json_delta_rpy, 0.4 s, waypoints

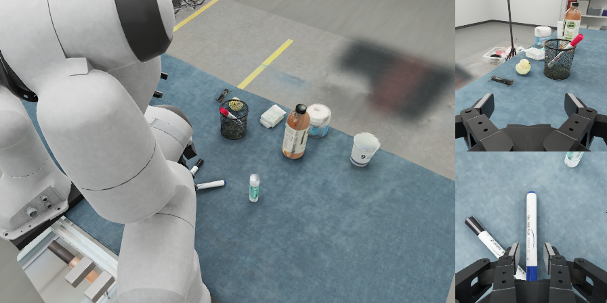R 258 -57 52, 32 -24 -92, -59 -81 0, 30. L 463 234 106, 52 -78 -34, -83 -56 0, 85. Camera -171 -520 889, 52 40 -75, 61 -79 0

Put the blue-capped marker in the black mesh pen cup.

{"right": {"position": {"x": 3.3, "y": -3.4, "z": -26.7}, "rotation": {"roll": -0.3, "pitch": -0.5, "yaw": -0.3}, "grip": 0.35}, "left": {"position": {"x": -0.6, "y": -0.6, "z": 1.0}, "rotation": {"roll": -0.1, "pitch": 0.0, "yaw": 0.1}}}
